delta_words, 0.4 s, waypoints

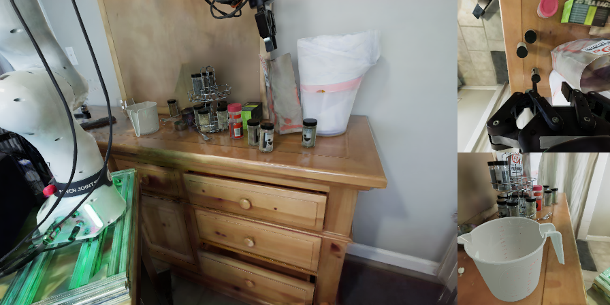R 128 33 748, 21 98 -6, 36 -2 93, 50. Camera 348, -4 45 89, 100 9 0

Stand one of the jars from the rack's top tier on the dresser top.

R right 30 down 2 away 75 tipnear 4 cw 2 tipright 1 open 1
